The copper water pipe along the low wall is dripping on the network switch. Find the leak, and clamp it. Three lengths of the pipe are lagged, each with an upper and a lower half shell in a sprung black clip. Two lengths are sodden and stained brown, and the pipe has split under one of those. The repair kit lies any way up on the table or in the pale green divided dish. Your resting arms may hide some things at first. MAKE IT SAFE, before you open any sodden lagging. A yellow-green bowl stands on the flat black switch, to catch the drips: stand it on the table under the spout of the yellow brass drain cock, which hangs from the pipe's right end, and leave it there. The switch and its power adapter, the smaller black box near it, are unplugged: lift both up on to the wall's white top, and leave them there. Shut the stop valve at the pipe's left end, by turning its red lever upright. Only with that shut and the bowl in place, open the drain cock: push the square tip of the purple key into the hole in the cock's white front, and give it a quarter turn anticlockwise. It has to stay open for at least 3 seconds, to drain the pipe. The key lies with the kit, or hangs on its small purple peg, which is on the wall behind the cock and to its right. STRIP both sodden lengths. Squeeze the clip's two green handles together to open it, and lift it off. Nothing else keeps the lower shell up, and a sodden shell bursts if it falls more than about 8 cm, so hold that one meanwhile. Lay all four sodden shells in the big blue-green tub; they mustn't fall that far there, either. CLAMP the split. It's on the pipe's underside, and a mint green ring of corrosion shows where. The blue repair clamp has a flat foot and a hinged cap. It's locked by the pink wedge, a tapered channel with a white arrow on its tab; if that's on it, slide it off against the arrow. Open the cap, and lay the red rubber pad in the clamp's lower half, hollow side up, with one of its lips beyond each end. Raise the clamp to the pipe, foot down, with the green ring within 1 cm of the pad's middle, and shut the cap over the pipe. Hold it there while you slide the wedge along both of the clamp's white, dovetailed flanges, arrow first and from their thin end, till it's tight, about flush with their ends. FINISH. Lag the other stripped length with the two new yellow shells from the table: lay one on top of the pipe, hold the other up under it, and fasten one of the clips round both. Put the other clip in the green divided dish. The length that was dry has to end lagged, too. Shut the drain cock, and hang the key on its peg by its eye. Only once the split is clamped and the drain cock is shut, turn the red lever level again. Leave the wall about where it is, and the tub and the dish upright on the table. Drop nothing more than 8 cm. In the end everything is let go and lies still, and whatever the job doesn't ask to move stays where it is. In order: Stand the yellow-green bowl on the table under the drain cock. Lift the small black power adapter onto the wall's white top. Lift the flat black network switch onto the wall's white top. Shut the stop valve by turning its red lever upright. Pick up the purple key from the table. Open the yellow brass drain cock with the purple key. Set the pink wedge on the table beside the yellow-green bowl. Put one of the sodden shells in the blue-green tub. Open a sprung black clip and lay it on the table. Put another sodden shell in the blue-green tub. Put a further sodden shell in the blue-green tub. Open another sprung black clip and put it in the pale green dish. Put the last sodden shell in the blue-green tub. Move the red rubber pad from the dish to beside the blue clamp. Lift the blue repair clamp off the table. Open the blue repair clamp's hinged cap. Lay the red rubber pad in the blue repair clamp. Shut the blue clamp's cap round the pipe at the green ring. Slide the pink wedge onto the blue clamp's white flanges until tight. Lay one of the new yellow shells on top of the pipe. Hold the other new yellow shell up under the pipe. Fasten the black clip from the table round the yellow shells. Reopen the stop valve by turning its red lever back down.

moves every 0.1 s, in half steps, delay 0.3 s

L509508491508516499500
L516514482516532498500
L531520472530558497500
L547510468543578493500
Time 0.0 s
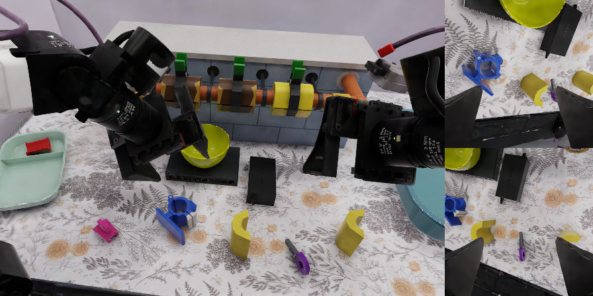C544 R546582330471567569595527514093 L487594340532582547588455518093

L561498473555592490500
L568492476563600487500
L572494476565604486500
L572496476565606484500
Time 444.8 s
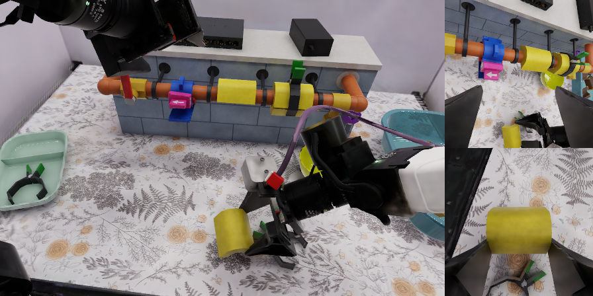C544 R512609317413549492484487598070 L482550355531550581586449499092

R470406550574496532490 L525550404433540427500
R461400543578500531490 L542552409441540424500
R446380534585506535490 L552556409445538422500
R431364530591514536490 L555548415450536419500
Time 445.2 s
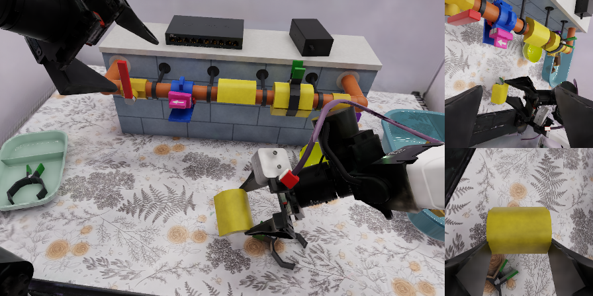C544 R512604324409542498483468593070 L471551346551559563566426515092

R422350525593522540490 L551540422454532419500
R423340527591530542490 L548534426456530418500
R435350534581532541490 L539524439462526430500
R450360540573534540490 L533512452469522437500
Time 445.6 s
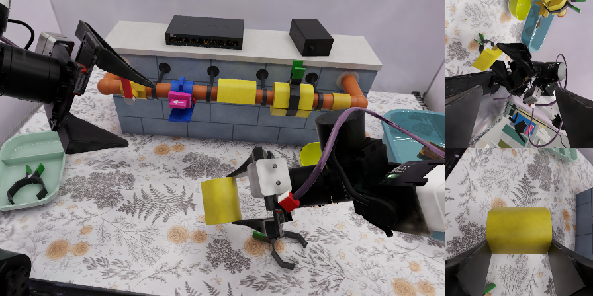C544 R505597323406534506485443581070 L475564332576552540541415533092

R475384543556528534490 L521492475481518456500
R488404540544524529490 L515484488491514471500
R498416534533518526490 L509478495496512482500
R499418526529514525490 L508488497499510490500
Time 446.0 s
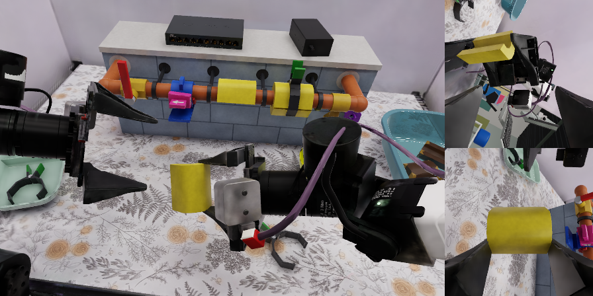C544 R495586322404522519494423563070 L479572323591532526517414548092

R496424519525510525490 L506496495495510493500
R496426517525508523490 L506502495495508494500
R495430513523506524490 L506504497496508496500
R497438508518502520490 L504506498496504498500
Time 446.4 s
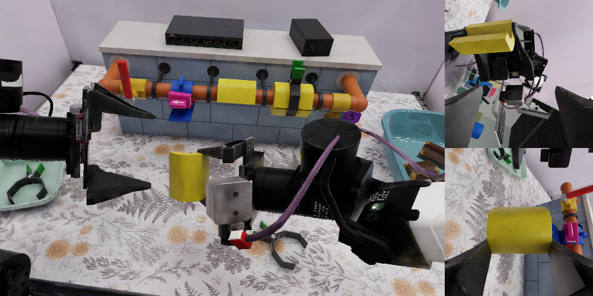C544 R494584325405519526499418558070 L480569322594525524511413548092

R496446504516502518490 L502506500
R498458502512500515490 L500504498
R498466500509500511490
R500480498505498507490
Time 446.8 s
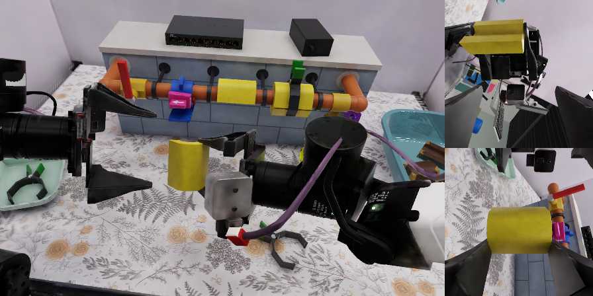C544 R494580327405514529504415553070 L481568322595523521510413549092

R500492498
hold
R500508498
R502510498
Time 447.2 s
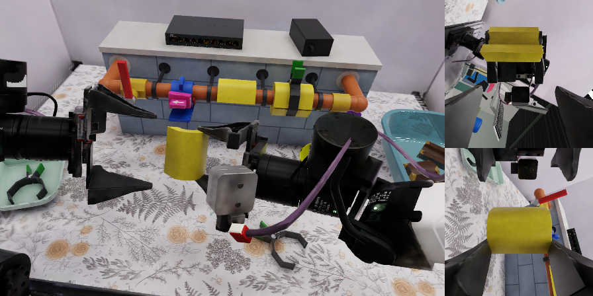C544 R493575327405506530510413548070 L481569322595523520510413549092

R502508500
R500506500
R500504500
R500504498
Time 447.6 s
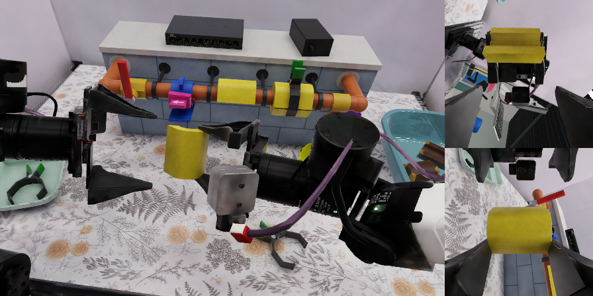C544 R494574327405506530510413548070 L481569322595523520510413549092

hold
hold
hold
hold
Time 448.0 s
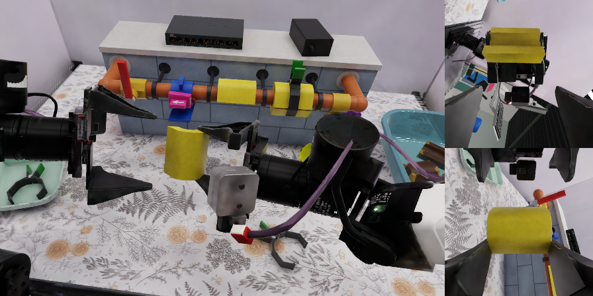C544 R494575327405506530510413548070 L481569322595523520510414550092

L508506503504498500500
L517512506504496502500
L523516507506496499500
L526512513508492497500
L529506521508490497500
L531500523508490497500
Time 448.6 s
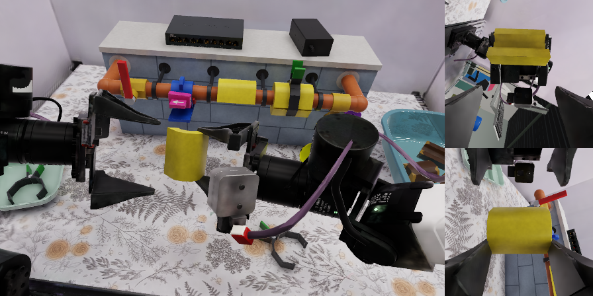C544 R494575327405506530509413548070 L482571321595524519511414550092

L533494526508490497500
L533494528508490497500
L534498530506490497500
L534498530506490495500
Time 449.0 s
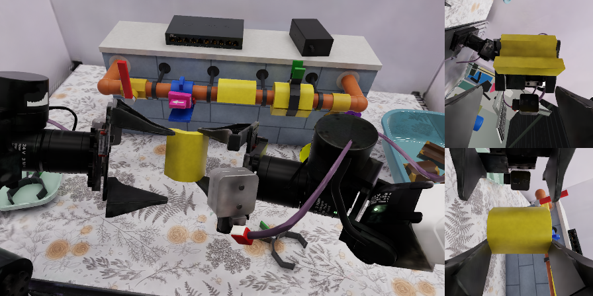C544 R494575327405507530509413549070 L487574320595524518512414549092

L523490524507492493500
L512482515509494493500
L505480511507494493500
L503480508507496493500
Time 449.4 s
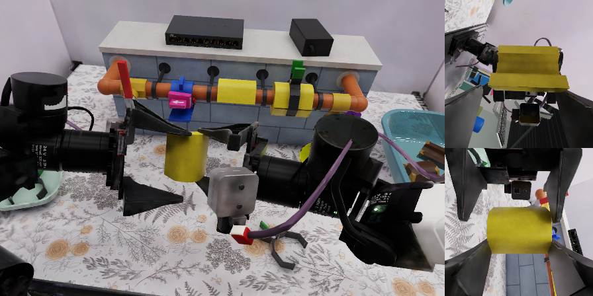C544 R494576327405507530509413549070 L492576322595525519513414550092

L503482508507496495500
L501484508506496495500
L501484508506496495500
L501484508506496495500
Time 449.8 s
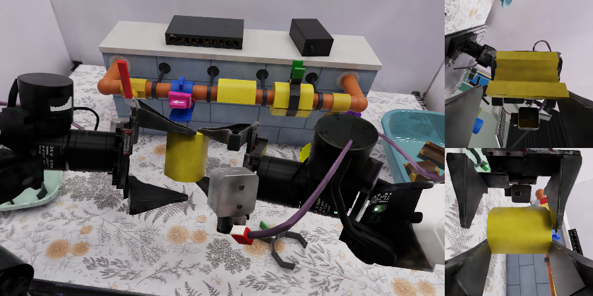C544 R494576327405507530509413549070 L493576323595525519512414550092

L501486508506496495500
L501488506506498497500
L500492504
hold
hold
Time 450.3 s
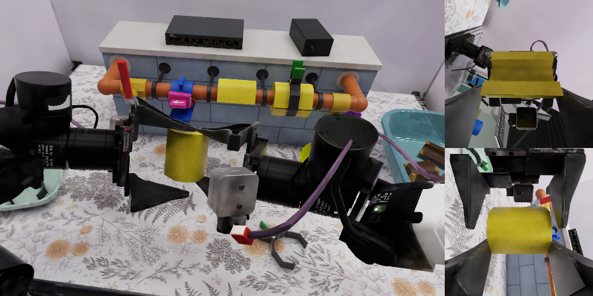C544 R494576327405507530509413549070 L493574323595523521510413548092

hold
L502496498500500498500
L504496498500502496500
L506494495497502494500
L507498493497504492500
L505502493495504494500
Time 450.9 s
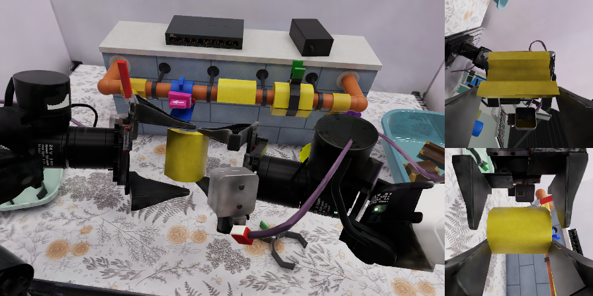C544 R494576327405507530509413549070 L493574324595522522509413548092

L503508494496502498500
L502510496
L502512496494502501500
L502512496
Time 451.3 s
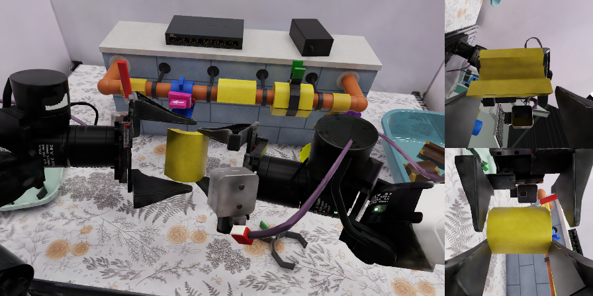C544 R494576327405507530509413549070 L494572324596518521506412547092

L502512496
L502510496
L500506498
hold
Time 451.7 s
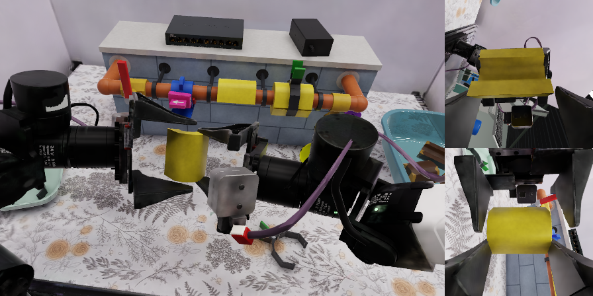C544 R494576327405507530509413549070 L494572323596518521506412548092

hold
hold
hold
L500500500500502500460
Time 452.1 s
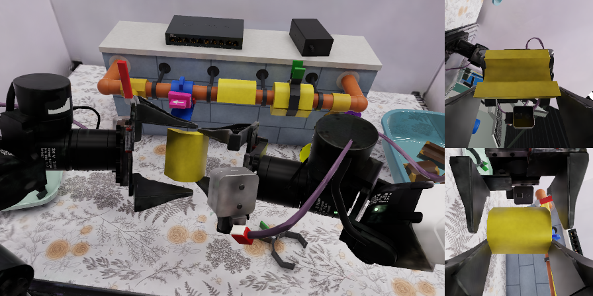C544 R494575327405507530509413549070 L494573323596519520507413549092

L500500500500502500460
L500498500500500500460
L500498498500500500460
L500498498500500500460
L500498500500500500460
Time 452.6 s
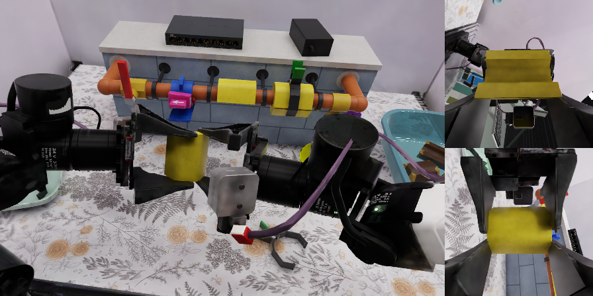C544 R494575327405507530509413549070 L494573323596519520507413549069

hold
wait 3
R498500500500500500520
R498498500500500500520
R500500502500500500519
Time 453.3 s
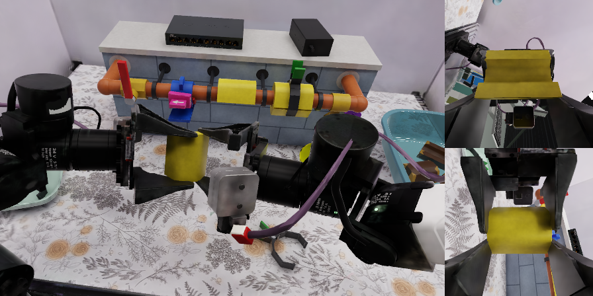C544 R494575327405507530509413549070 L494573323596519520507413549069

R500500502
hold
hold
hold
